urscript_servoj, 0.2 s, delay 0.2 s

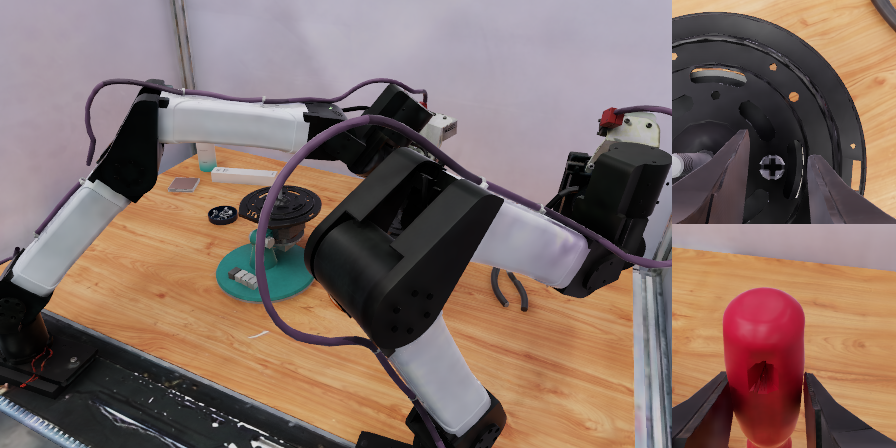R joints -39 61 31 29 -44 1, 331 -421 251, 100 8 -2, 8 -100 -3, 28. L joints -60 135 126 -28 -25 -16, 370 -201 168, 72 -41 -56, -50 -86 -2, 25. Camera -369 -308 585, 81 28 -52, 33 -94 1
servoj([-0.6890, 1.0594, 0.5418, 0.4986, -0.7677, 0.0126]) # right
rq_move(173) # right
servoj([-1.0421, 2.3522, 2.1952, -0.4897, -0.4327, -0.2822]) # left
rq_move(182) # left

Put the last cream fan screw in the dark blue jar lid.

rq_move(255) # right
servoj([-1.0335, 2.3341, 2.1186, -0.3977, -0.4330, -0.2795]) # left
rq_move(179) # left
